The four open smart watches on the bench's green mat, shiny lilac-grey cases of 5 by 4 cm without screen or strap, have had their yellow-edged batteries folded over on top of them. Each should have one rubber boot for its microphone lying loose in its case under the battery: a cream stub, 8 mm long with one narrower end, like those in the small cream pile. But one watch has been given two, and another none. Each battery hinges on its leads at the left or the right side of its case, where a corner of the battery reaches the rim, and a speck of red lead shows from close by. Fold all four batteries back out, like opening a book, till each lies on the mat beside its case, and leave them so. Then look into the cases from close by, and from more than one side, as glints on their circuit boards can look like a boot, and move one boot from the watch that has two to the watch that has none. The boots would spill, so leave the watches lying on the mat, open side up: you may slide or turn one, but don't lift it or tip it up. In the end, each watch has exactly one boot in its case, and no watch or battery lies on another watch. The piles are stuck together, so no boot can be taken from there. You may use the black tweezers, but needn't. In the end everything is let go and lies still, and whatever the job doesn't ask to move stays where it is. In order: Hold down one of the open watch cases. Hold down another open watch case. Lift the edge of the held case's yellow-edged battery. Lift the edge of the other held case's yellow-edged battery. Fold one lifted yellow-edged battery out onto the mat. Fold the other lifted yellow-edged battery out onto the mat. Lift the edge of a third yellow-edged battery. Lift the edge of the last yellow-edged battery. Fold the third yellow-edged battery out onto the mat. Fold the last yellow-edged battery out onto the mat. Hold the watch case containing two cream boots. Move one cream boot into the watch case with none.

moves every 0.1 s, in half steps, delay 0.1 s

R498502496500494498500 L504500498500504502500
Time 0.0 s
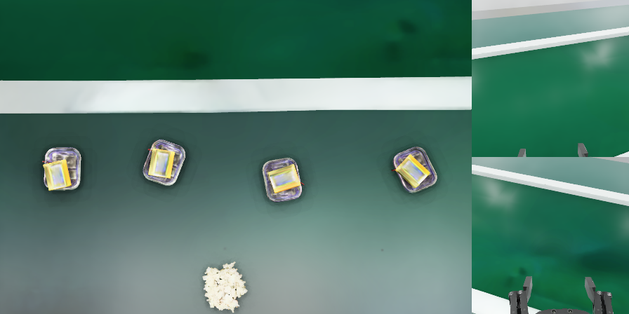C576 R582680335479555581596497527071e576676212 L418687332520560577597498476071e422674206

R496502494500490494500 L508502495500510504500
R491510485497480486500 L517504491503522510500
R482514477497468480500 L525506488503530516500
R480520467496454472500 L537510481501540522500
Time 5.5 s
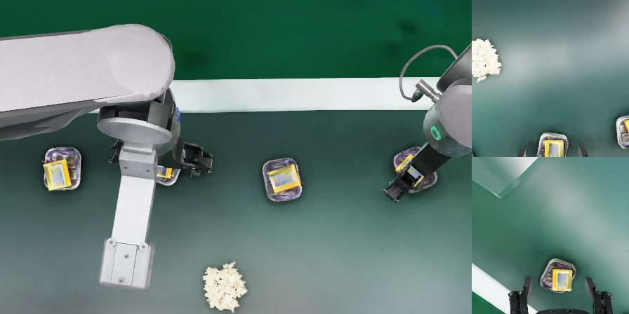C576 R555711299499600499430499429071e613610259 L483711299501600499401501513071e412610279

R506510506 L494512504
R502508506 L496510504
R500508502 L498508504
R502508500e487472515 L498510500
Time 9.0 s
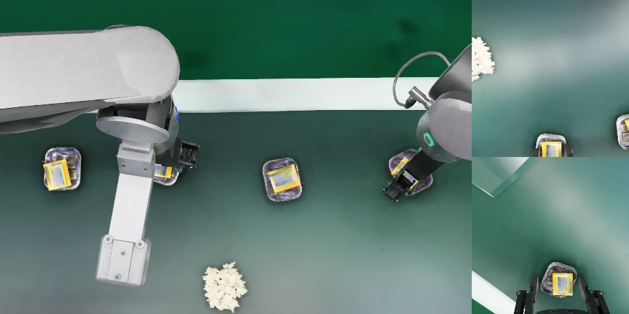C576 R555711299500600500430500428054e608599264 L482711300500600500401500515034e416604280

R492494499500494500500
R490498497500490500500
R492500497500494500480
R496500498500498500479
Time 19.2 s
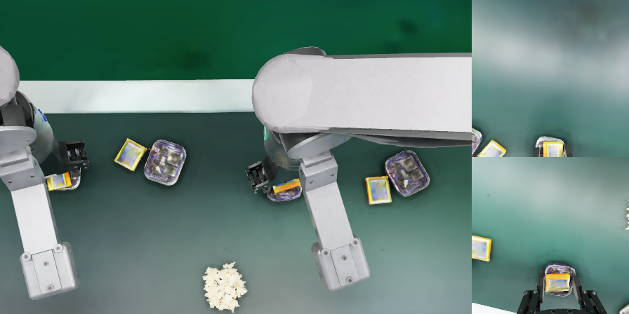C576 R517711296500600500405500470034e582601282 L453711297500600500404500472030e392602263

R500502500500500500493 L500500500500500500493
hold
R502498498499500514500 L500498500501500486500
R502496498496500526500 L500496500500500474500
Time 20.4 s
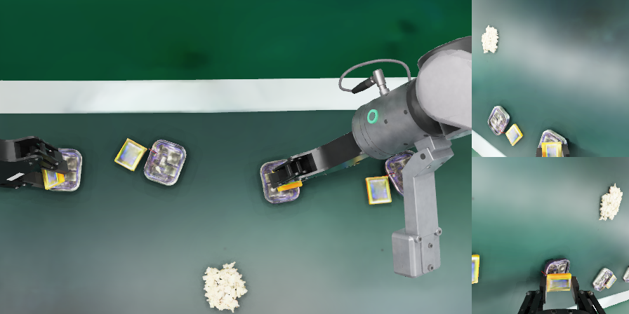C576 R518709296448585491419448473035e607609265 L451709297553585501419551472029e379608243

R498496502503502488514 L502498500501506514515
R498496504506506474509 L506496502502510526509
R486492499507504457506 L518494503503516540506
R486496497508506445500 L518498505502520554500
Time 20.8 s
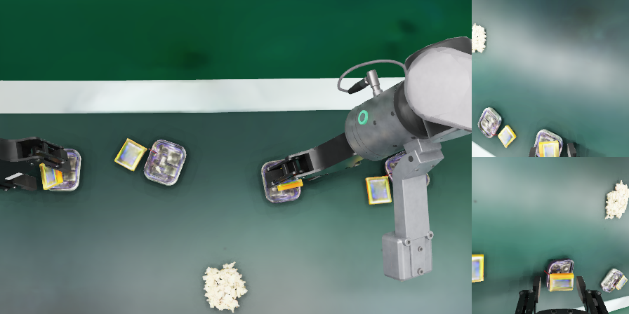C576 R519709297465594494409465477049e601607269 L450709297535594498409534476044e383606249

R484498495512504441500 L520498507502524560500
R490504495512504439500 L515502509502526562500
R492500497510504441500e372488559 L510500505502524558500e587488596
R496494502508504445500e369486545 L504496504502522554500e596486586
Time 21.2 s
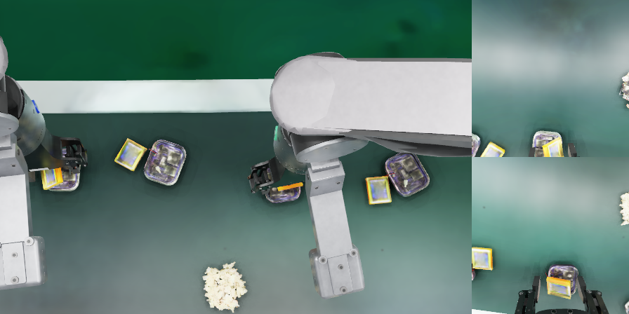C576 R519710295514599502403514482049e580603282 L451710298486599497401486493044e397602267

R504492504508502463500 L496496502503516538500
R515494509506500476500 L486496503502512524500
R519494509503502488500e468466502 L482496501501504512500
R511494507e476454498 L488494503e516464505
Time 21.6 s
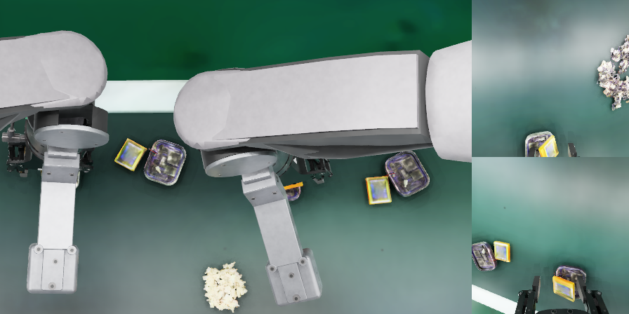C576 R520710295528596503405528484049e568600286 L449709298471596499404471499044e405600274

R513484511 L490488501e512458503
R508482505 L488480505
R510482503 L490482501
R512480505e497462492 L488482499
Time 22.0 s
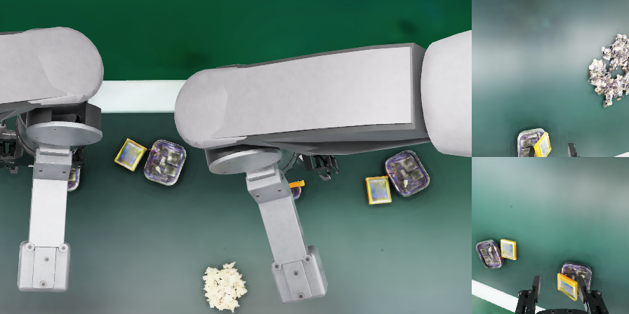C576 R522707296529596505406529484049e566594285 L447707299471596500404471499044e406595274

R514480505e495458492 L484484499
R517478511 L482486499e491478489
R516482505 L488496499500500500480e498484494
R518484505 L496502500500500500480
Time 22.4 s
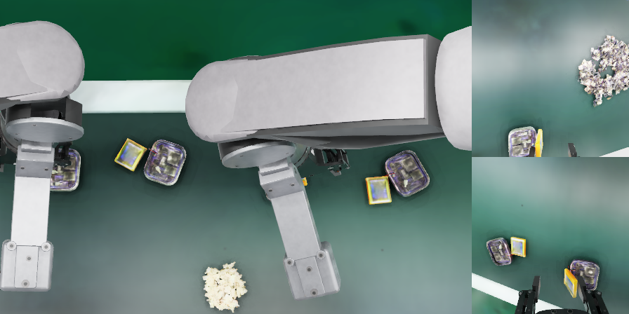C576 R525704297529596505406529484049e566589284 L444704299471596499404471498037e404593272

R510496503500500500475 L492506499500500500488
R500506502500500500475 L484508497
R504508502500500500484e494494500 L482510495
R514506503e502492498 L484514495
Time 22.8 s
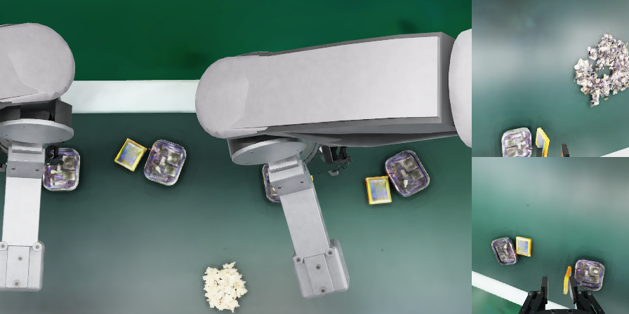C576 R526704297528596504406529484025e568588284 L441706299470596500405470498025e403593272

R520504507 L488518495
R520506507 L490520495
R518512505 L494520496
R516516503 L498522496e492524499
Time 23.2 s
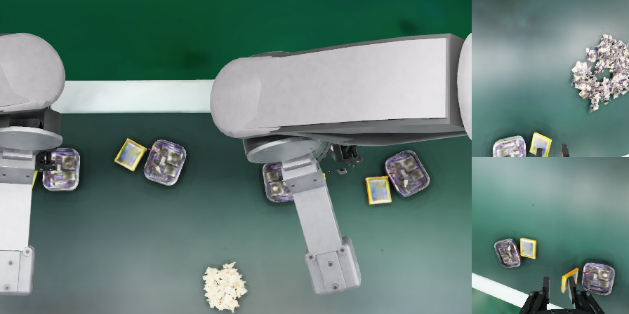C576 R530706298529596505406529484024e569589284 L439709298471596500404471499025e402595271

R510518499 L500516496e492524499
R508520501e514524503 L502512496
R504520502e512528503 L502506500
R498520498
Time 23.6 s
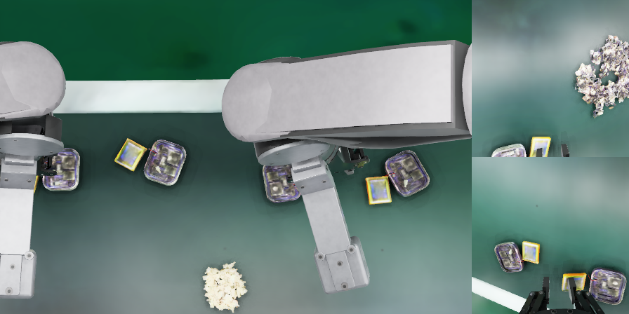C576 R532710298529596505406530484024e570591284 L439712297471596499404471499024e401597271

R496512500
R496506502
R498502502
hold
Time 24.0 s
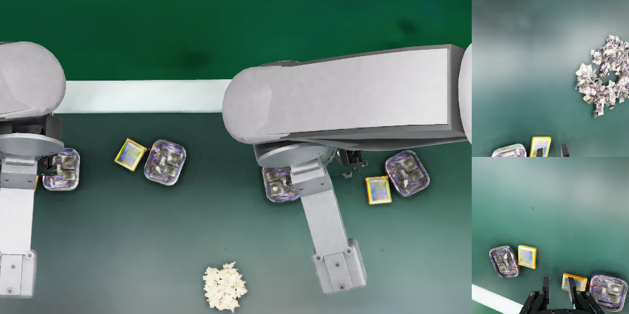C576 R532711298529596505406529484024e573592283 L439712298471596499404471499024e400597270

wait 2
R508478503499500510500 L508478501499502490500
R517454507497500518500 L514458503501502480500
R556450520496500528500 L547450515502500470488
R588460528497500538500e674510412 L578454521501500462488
R590484522496504530500e652540413 L572476521502500468492
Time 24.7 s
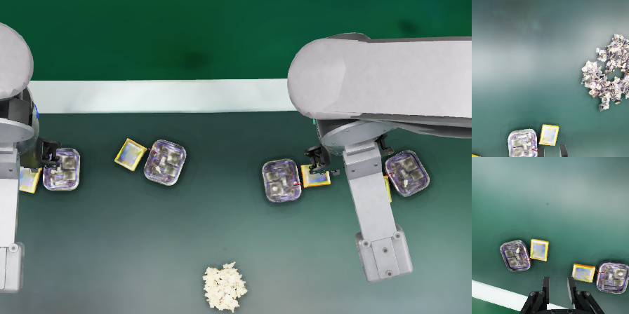C576 R542704302510599502403511480024e588590276 L448704299491600499400491500014e396596266

R561506510496506524500 L549500515502500478500e492522497
R528508502497504512500 L524506504499500490500e494522498
R512502501 L508504497
hold
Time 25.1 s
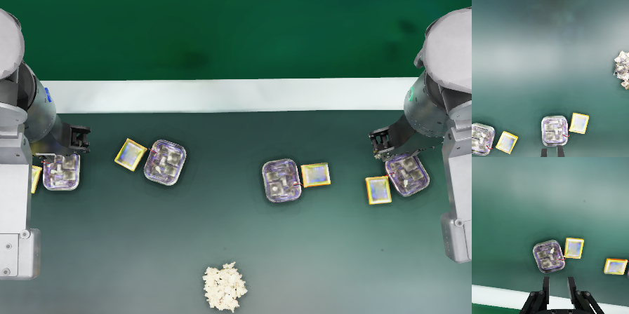C576 R549705303500600500402500483024e605595266 L455704301500600500400500500013e395597265

hold
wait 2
L500498500500508500500
L500498500500514500500
L502498500502528500500
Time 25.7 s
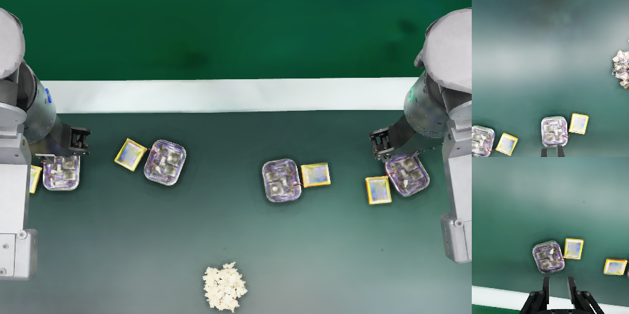C576 R549705303500600500402500483024e605595266 L454704301500600499400500505013e395598265

L502498500502540500500
L504496496500554500500
L504496494500566500500
L504496494500570500500e496518498
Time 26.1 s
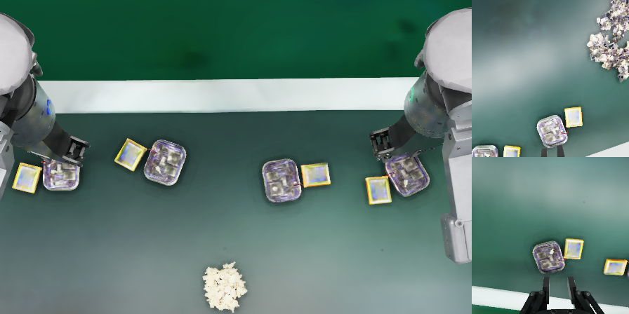C576 R549705303500600500402500483024e605595266 L454703301499600501413499549013e395599265

L503498492498570498500e494524498
L505500490498568498500
L503500488498568500500
L507502485496566498500
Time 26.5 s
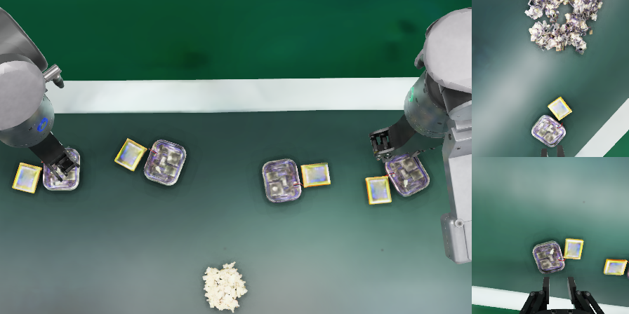C576 R549705303500600500402500483024e605595266 L454703300500600501442499582013e395600266

L503504488498568500500e527444518
L499502492498562500500e534430522
L492498497498546504500
L496500500500528502500
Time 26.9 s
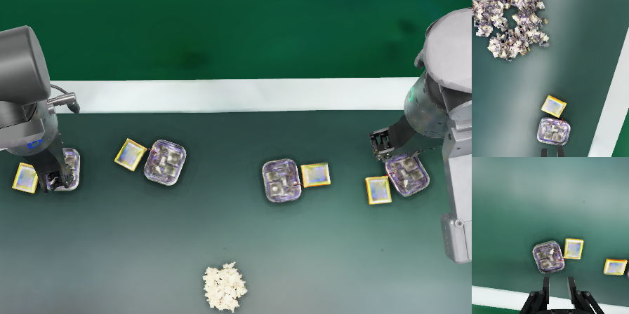C576 R549705303500600500402500483024e605595266 L455704299501600500482500598013e399593268

L500500498500516502500
L500500498500508502500
hold
hold
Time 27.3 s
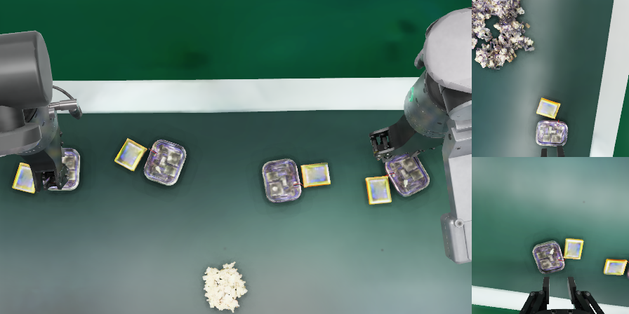C576 R549705303500600500402500483024e605595266 L454704299500600500487500599013e400591269

hold
L498506498
L492514501
L486524499
L484530501500502500500e488526495
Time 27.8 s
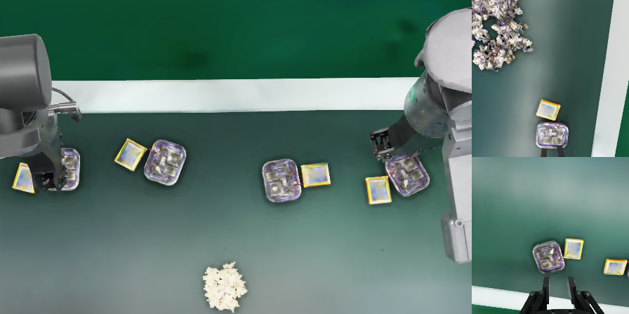C576 R549705303500600500402500483024e605595266 L453706299500600500488500599013e400593269

L486528501e486530495
L494524496
L496516498
L498510500
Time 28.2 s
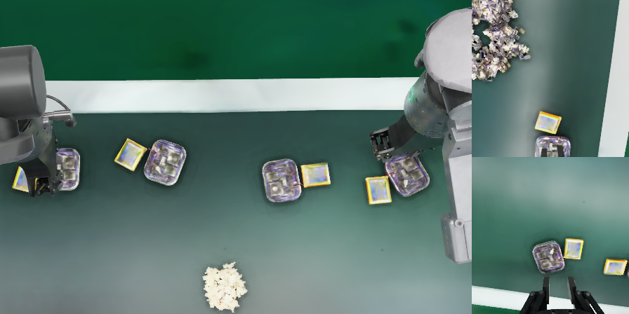C576 R549705303500600500402500483024e605595266 L452711299500600500489500599013e399596269

L498506502
hold
hold
hold
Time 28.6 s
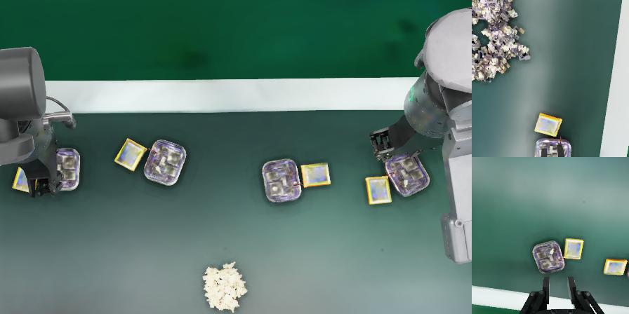C576 R549705303500600500402500483024e605595266 L451711299500600500489500599013e399597269

L500504502
L500506504
L500508502
L500508502
L502506500
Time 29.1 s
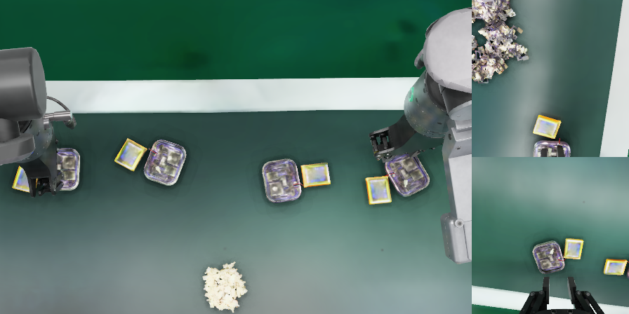C576 R549705303500600500402500483024e605595266 L451713299500600500489500599012e399598269

L502506500e494514496
L500504500e494512496
L500500500
hold
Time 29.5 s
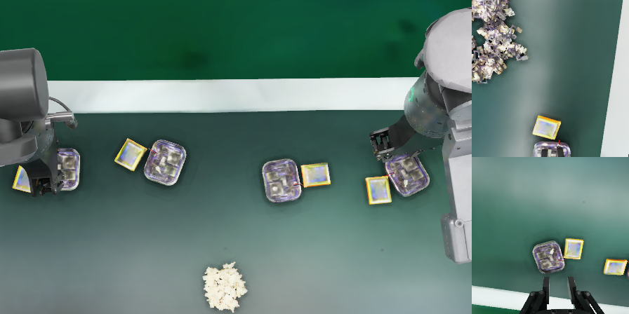C576 R549705303500600500402500483024e605595266 L451713299499600500489500599012e398599269

hold
hold
L500504500500500500488
L500508500500500500488
L500508500
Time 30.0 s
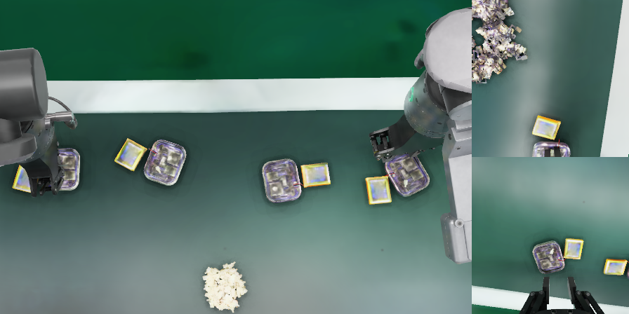C576 R549705303500600500402500483024e605595266 L451713299500600500489500599003e398599269

L500504500
L500498500
L500490500
L504472500
L510456499
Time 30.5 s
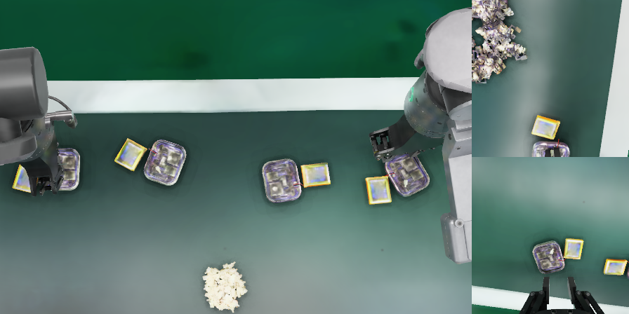C576 R549705303500600500402500483024e605595266 L452710299499600500489500599003e398597269

L516454501
L518458503
L512476501
L506492500
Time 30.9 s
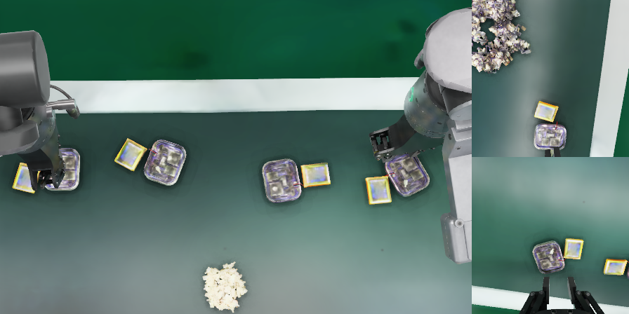C576 R549705303500600500402500483024e605595266 L454704300500600500489500599003e398595268

hold
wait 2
L510498497
L520496499500496500498
L544496499500492500498
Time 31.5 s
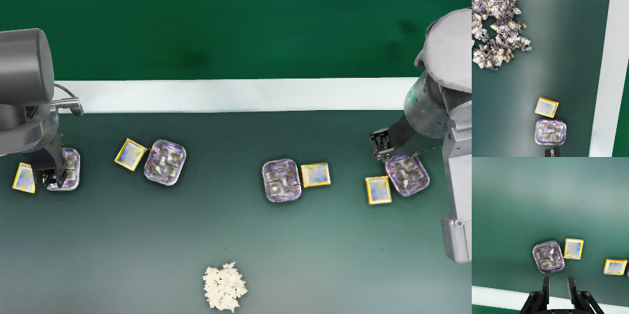C576 R549705303500600500402500483024e605595266 L457703299499600500486500599003e401596270

L564496498500490500498
L592498496500488500498e555520542
L610500495500486498498e570528549
L614500498502486500498
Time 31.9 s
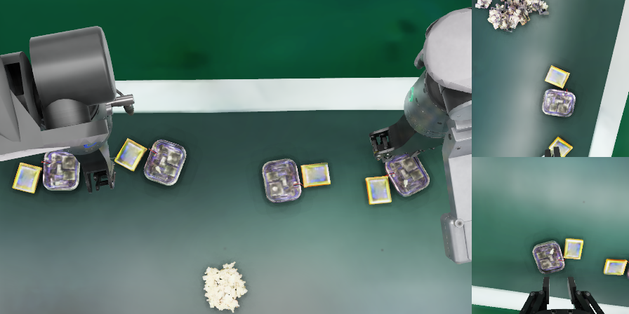C576 R549705303500600500402500483024e605595266 L473703299499600500477500597003e409599276

L618500496500484498498
L620502494500484498498e601506541
L616502498502484500498e613486534
L606502503502486502498
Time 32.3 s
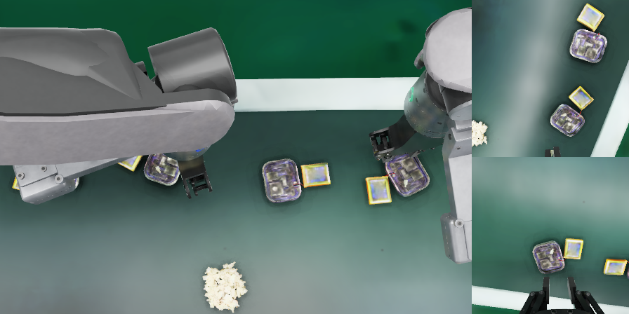C576 R549705303500600500402500483024e605595266 L497703296500600499464501593003e427603284

L603502505502486502498
L584504504502488500498
L568506503502490500498e578484501
L542506503502494502498e556484498
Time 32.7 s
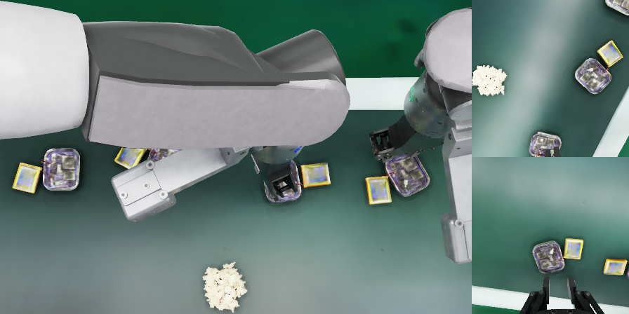C576 R549705303500600500402500483024e605595266 L515704296501600498455502589003e445601287

L524504506504498502498
L510504505
L502502502
hold
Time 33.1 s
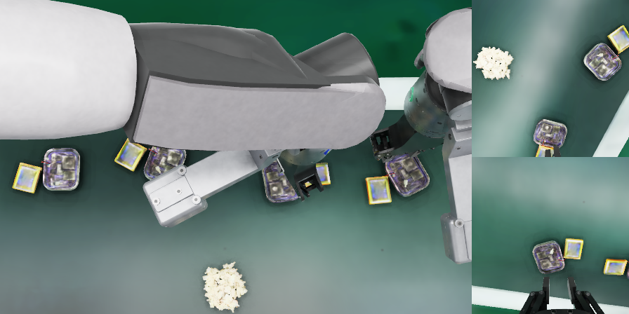C576 R549705303500600500402500483024e605595266 L518704297500600500454500589003e450600287

hold
L498512498
L496524496
L492534495
L491536493
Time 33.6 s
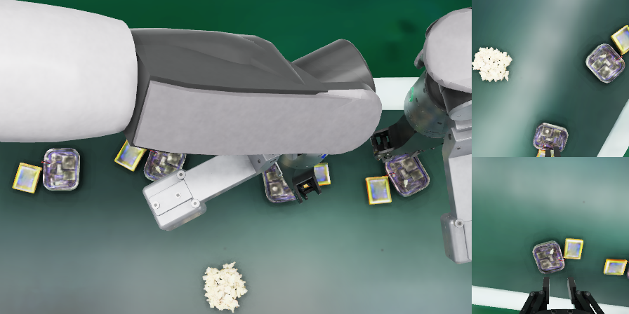C576 R549705303500600500402500483024e605595266 L517708296500600501455499589003e450602287

L496528494
L498520498
L498514502
L500510500
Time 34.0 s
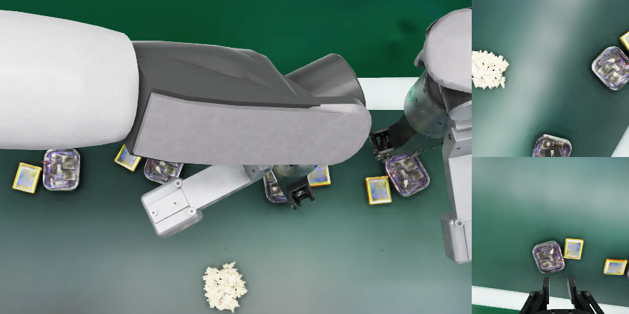C576 R549705303500600500402500483024e605595266 L516712295500600500454500589003e450605287

L500506500
hold
hold
hold
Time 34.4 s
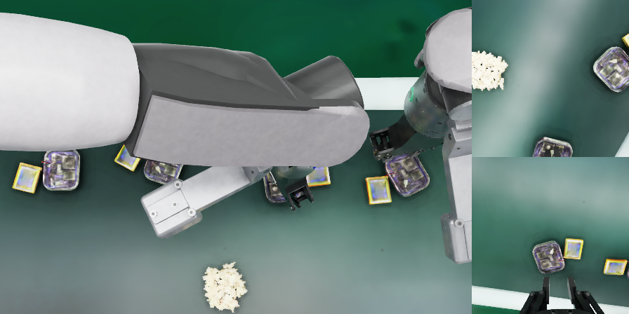C576 R549705303500600500402500483024e605595266 L516713295500600500454500589004e450605287

hold
L500500500500500500514
L500498500500500500507
L500496500
L500494500
L502478502
